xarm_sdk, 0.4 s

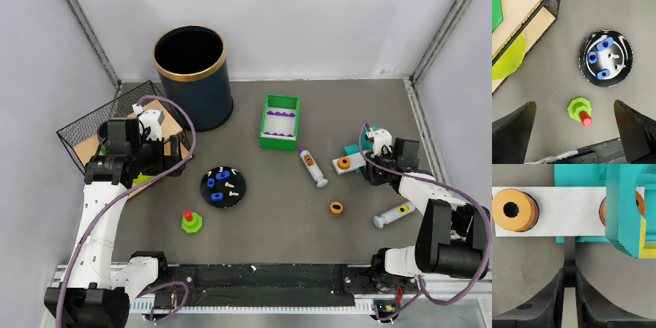R 316 -324 46, 63 18 -75, 29 -96 1, 13. L 259 266 224, 64 -23 -74, -17 -97 16, 88. Camera -157 31 965, 48 3 -87, 1 -100 -3
right.set_servo_cartesian([315.8, -323.7, 46.3, 179.2, -41.2, 17.4])
right.set_gripper_position(122)
left.set_servo_cartesian([258.9, 266.2, 223.8, 167.6, -41.1, -1.4])
left.set_gripper_position(849)

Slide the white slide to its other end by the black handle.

right.set_servo_cartesian([313.9, -317.0, 46.3, 179.3, -40.8, 18.5])
right.set_gripper_position(0)
left.set_servo_cartesian([259.0, 266.1, 223.8, 167.6, -41.1, -1.5])
left.set_gripper_position(850)
